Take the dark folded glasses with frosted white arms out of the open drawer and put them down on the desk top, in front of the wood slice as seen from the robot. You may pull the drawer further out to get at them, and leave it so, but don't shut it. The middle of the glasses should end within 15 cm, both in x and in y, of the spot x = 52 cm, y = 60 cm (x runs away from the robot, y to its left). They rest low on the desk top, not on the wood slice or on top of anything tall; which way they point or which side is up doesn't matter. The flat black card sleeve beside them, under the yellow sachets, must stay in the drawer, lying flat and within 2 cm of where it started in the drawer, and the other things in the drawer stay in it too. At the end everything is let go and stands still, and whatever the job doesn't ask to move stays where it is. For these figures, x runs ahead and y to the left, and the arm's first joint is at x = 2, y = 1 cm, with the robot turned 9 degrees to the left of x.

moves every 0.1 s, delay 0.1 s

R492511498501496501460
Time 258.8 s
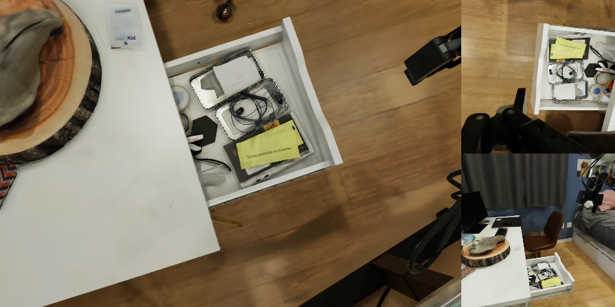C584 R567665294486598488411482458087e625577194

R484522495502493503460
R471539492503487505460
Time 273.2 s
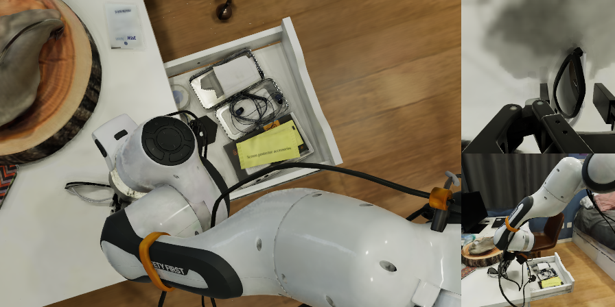C584 R450748258462591485491480402048e556619228

hold
hold
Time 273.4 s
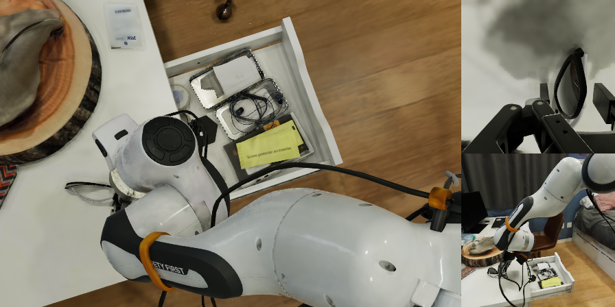C584 R450749258462591485491480402048e556619228

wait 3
R505488502
R510476504
R517459506
R525445506
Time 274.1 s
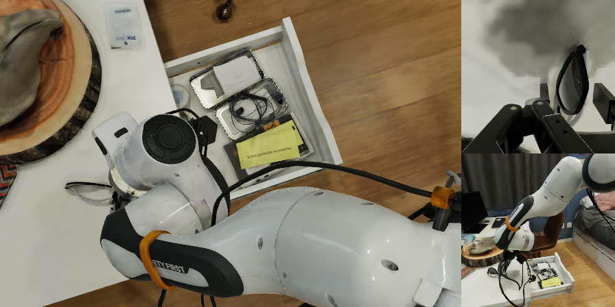C584 R449747259462591486490480402048e557618228

R531441503
R535443500498499497500
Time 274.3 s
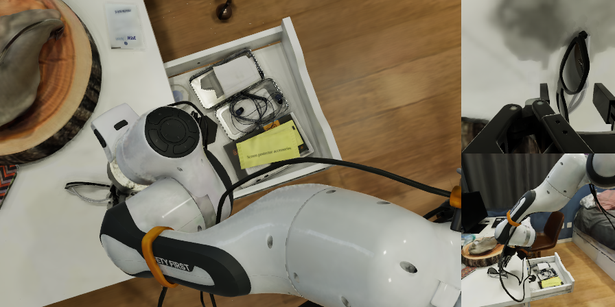C584 R450740262460591487490481402048e559614228

R532460495498498497500
R527477492498498497500
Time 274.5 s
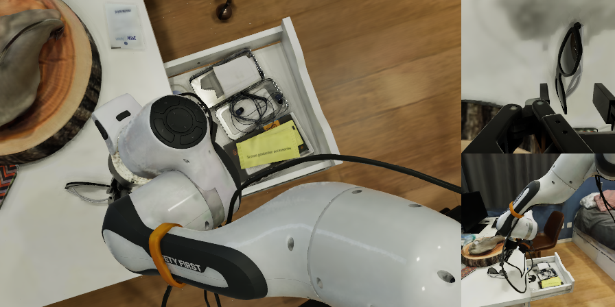C584 R452732264459590487490481402048e563609227

R521491490498498497500
R517498490498498497500
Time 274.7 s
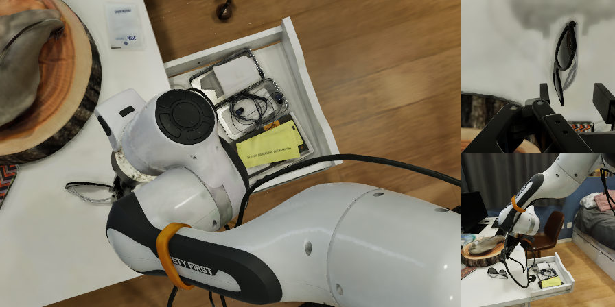C584 R455728264460591487490481402048e565605226

R514500491498498497500
R512498492498498497500
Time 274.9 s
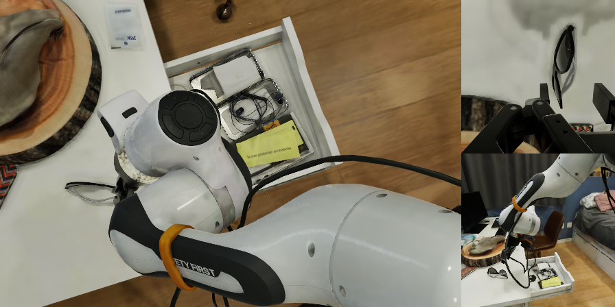C584 R455728263460591486490481402048e566605226

R510496494
R507495496
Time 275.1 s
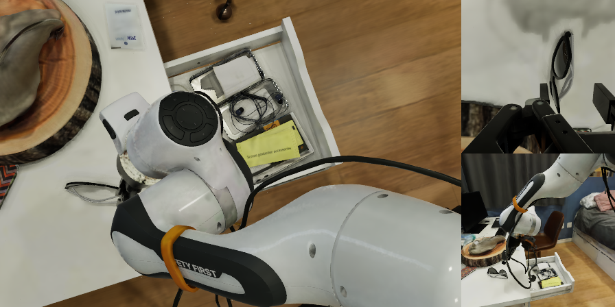C584 R457729262462591485491480402048e566604226

R505496499
R503498500
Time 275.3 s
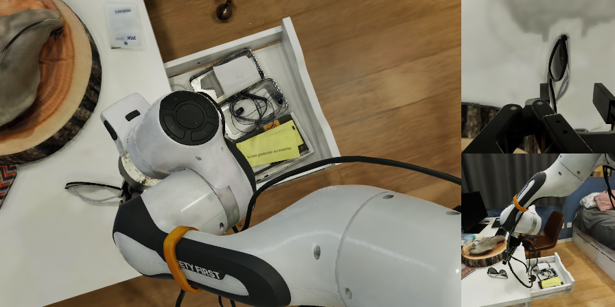C584 R458728261462591484491480403048e567603225

hold
hold
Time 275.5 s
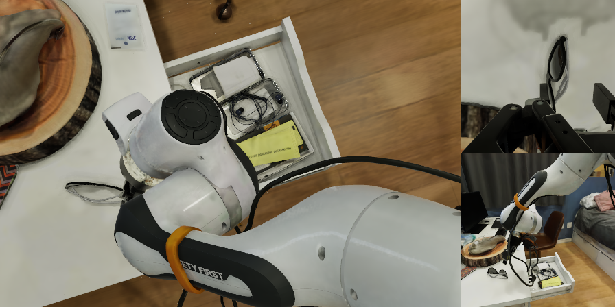C584 R459727261463591484491479403048e568603225

R498502500
R498501500
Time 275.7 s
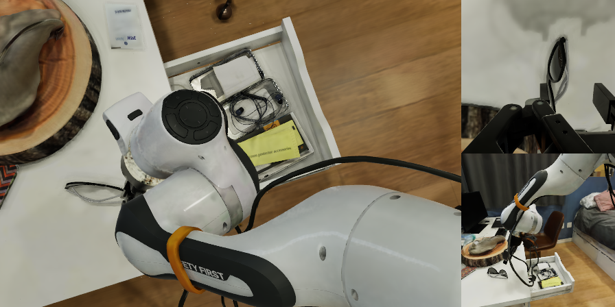C584 R459727261463591484491479403048e568603225

R497501501
R497501501
R497501501
R497501501
R497501501
R497501501
R497501501
R497501501
R497501501
R497501501
R498502500
R498502500
hold
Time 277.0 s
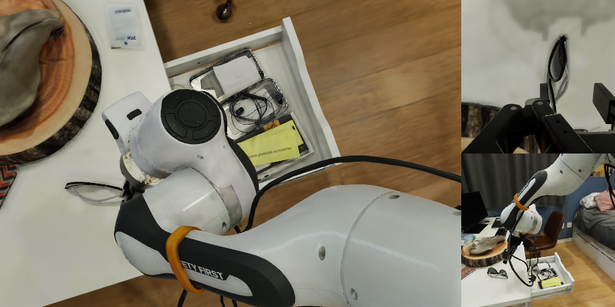C584 R458727262463591484491479403048e567603225

hold
hold
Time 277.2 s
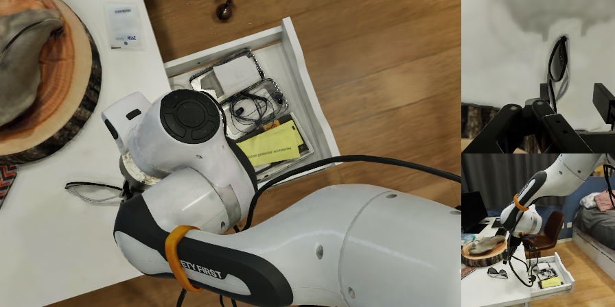C584 R458728262463591484491479403048e567603226

done
